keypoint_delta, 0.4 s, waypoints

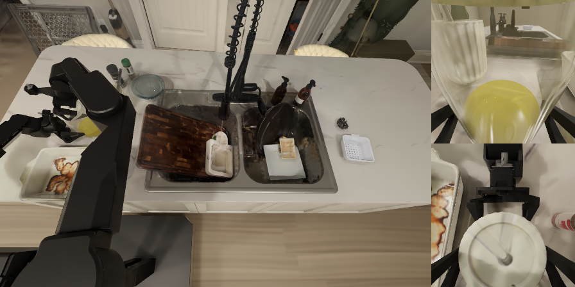R -554 622 443, -42 90 -9, -22 0 98, 93. L -568 735 439, 97 12 19, 19 0 -98, 95. Base. Camera 792, 4 90 44, 100 -4 0

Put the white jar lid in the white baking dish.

R497492503493497530504499465 L499500500494500536507500467 B500500500
